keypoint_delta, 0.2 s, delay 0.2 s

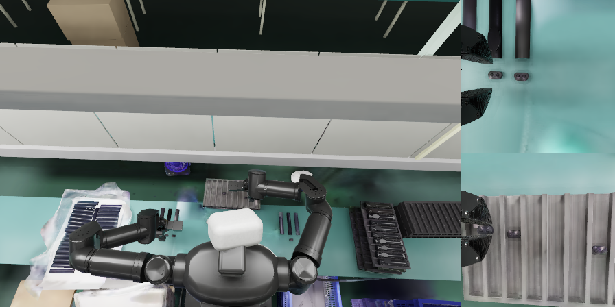R 132 1345 519, 1 99 10, 5 -10 99, 11. L -352 1399 321, 1 100 -1, -3 -1 -100, 32. Camera 1436, 1 85 52, 100 -1 0

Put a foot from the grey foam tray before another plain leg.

R501490500500499512498501489 L499496501499500497499499506
